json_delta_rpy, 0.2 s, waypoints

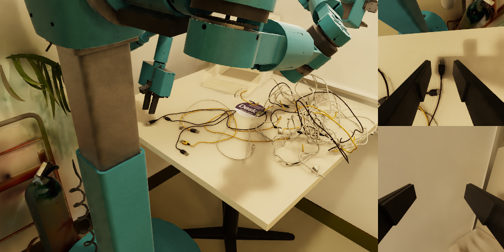R 877 -266 367, 90 -12 -43, -43 -1 -90, 71. L 263 173 63, -33 3 -94, 7 100 0, 32. Camera -332 -653 616, 59 61 -53, 72 -69 0

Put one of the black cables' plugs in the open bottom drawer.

{"right": {"position": {"x": -1.0, "y": -0.6, "z": -2.8}, "rotation": {"roll": 0.2, "pitch": 0.2, "yaw": -0.1}, "grip": 1.00}, "left": {"position": {"x": 0.2, "y": -0.3, "z": -4.3}, "rotation": {"roll": 0.0, "pitch": 0.0, "yaw": -0.1}}}
